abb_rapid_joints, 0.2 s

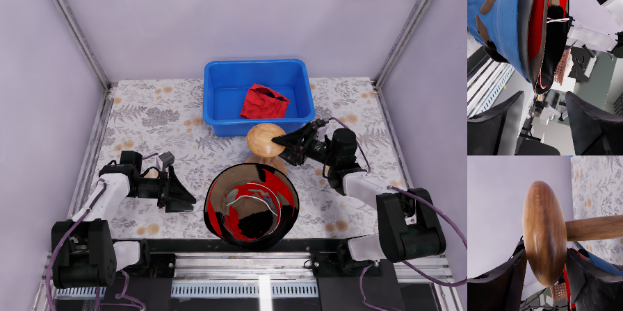R joints 9 80 30 39 -47 84, 307 -102 214, 54 83 -12, -9 -9 -99, 45. L joints 1 69 36 -55 77 -4, 140 149 181, 4 -96 -26, 3 -26 96, 50. Camera -186 16 976, 51 1 -86, 0 -100 -2
T_ROB_R: MoveAbsJ [9.1,79.9,29.6,38.8,-46.8,84.1], vmax, fine, tool0;
T_ROB_R: g_MoveTo 44.8;
T_ROB_L: MoveAbsJ [1.0,69.4,36.3,-54.7,76.6,-4.0], vmax, fine, tool0;
T_ROB_L: g_MoveTo 49.6;

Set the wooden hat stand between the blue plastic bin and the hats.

T_ROB_R: MoveAbsJ [9.2,81.0,27.8,43.5,-48.1,84.3], vmax, fine, tool0;
T_ROB_R: g_MoveTo 0.0;
T_ROB_L: g_MoveTo 50.4;
